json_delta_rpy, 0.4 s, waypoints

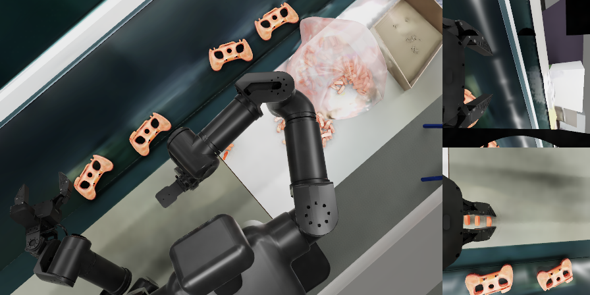R 238 1 26, -2 20 -98, 99 12 0, 30. L 480 359 111, 78 -17 -60, -23 -97 -3, 108. Camera 211 -120 1350, 4 -2 -100, -54 -84 0

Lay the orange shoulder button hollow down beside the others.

{"right": {"position": {"x": -0.7, "y": -7.7, "z": 5.2}, "rotation": {"roll": 16.1, "pitch": 2.0, "yaw": 0.3}, "grip": 0.23}}
